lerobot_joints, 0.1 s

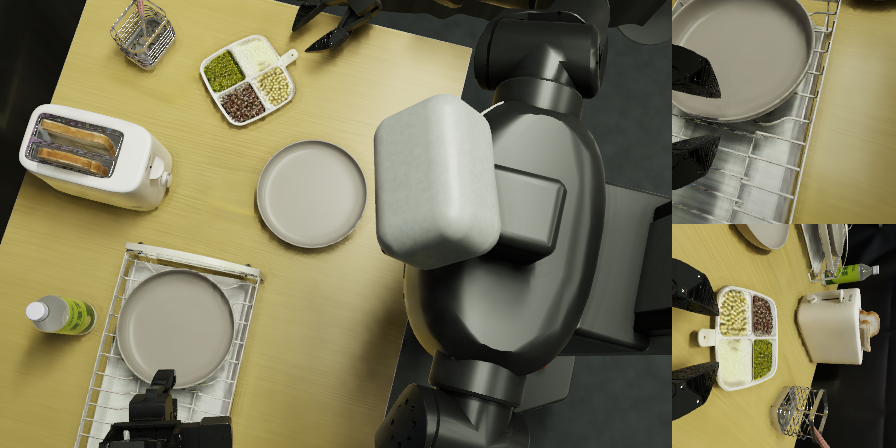R joints 17 -43 -5 -68 -31 -24 58, 375 -397 65, 66 65 -37, 70 -71 1, 47. L joints -28 54 -24 -81 -37 -66 -68, 415 302 115, 8 -29 -95, -26 92 -31, 36. Camera 157 181 1353, 5 -18 -98, -97 -25 0
{"right_j1.pos": 16.8, "right_j2.pos": -42.8, "right_j3.pos": -4.7, "right_j4.pos": -67.6, "right_j5.pos": -31.3, "right_j6.pos": -23.8, "right_j7.pos": 57.7, "right_grip.pos": 50, "left_j1.pos": -28.1, "left_j2.pos": 54.3, "left_j3.pos": -23.9, "left_j4.pos": -81.4, "left_j5.pos": -37.2, "left_j6.pos": -65.8, "left_j7.pos": -68.1, "left_grip.pos": 39}

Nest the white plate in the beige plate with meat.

{"right_j1.pos": 16.8, "right_j2.pos": -42.8, "right_j3.pos": -4.7, "right_j4.pos": -67.6, "right_j5.pos": -31.3, "right_j6.pos": -23.8, "right_j7.pos": 57.7, "right_grip.pos": 52, "left_j1.pos": -27.2, "left_j2.pos": 52.0, "left_j3.pos": -23.5, "left_j4.pos": -80.1, "left_j5.pos": -41.5, "left_j6.pos": -65.6, "left_j7.pos": -65.7, "left_grip.pos": 21}
